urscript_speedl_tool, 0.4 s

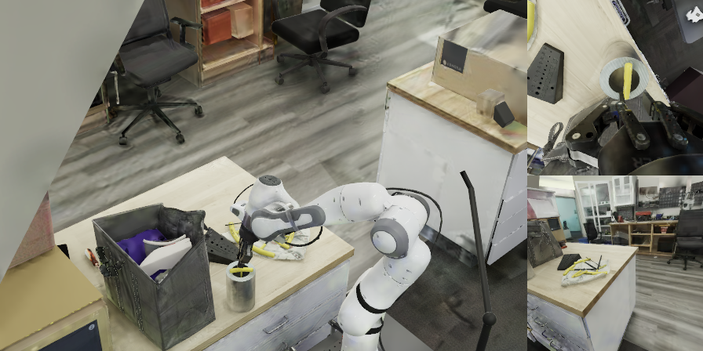R -54 1616 1727, -26 96 -2, 8 0 -100, 36. Camera 1827, 1 59 81, 100 -1 0

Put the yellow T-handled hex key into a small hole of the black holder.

speedl(in_tool([-0.002, 0.000, -0.001, 0.00, 0.00, 0.00]), a=5)
rq_move(151)
